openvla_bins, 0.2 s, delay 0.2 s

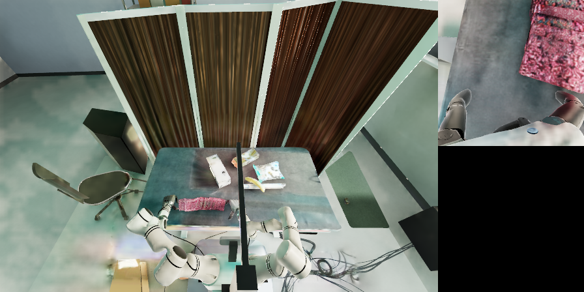R 67 469 1235, -42 70 58, -10 -67 74, 103, tips 8 69 147, 5 159 141, -12 82 91, -28 84 84, -47 84 82. L -312 441 1281, 47 57 68, -14 -71 69, 39, tips 6 89 127, 22 122 143, 23 87 85, 38 85 72, 55 86 65. Camera 1246, -3 -67 -74

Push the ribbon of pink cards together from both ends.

124 128 128 128 127 128 255 128 128 128 128 128 128 128 128 128 128 128 128 128 128 128 134 128 128 128 130 129 99 128 128 128 128 128 128 128 128 128 128 128 128 128 128 128
